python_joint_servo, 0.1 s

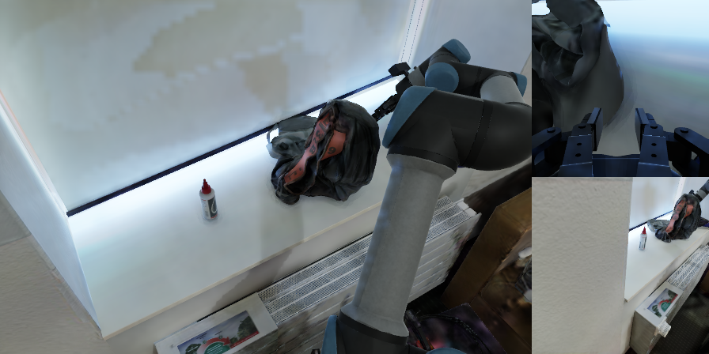R joints -225 -37 57 -98 -55 -71, 737 -343 107, 28 52 -81, 45 -81 -37, 30. Camera -83 330 933, 64 -24 -73, -37 -93 -1
arm.servo_j([-3.921, -0.649, 0.987, -1.705, -0.963, -1.243])
arm.gripper.move(0.030)

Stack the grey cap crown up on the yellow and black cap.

arm.servo_j([-3.916, -0.608, 0.937, -1.655, -0.949, -1.308])
